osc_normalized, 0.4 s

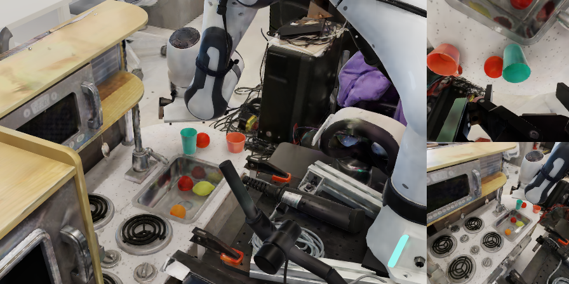R 633 -280 109, 22 -34 -91, 83 55 0, 88. Camera 1 728 856, 39 -72 -57, -88 -48 0

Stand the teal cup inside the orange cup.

[-0.008, -0.036, -0.199, 0.007, -0.005, -0.001, -0.56]
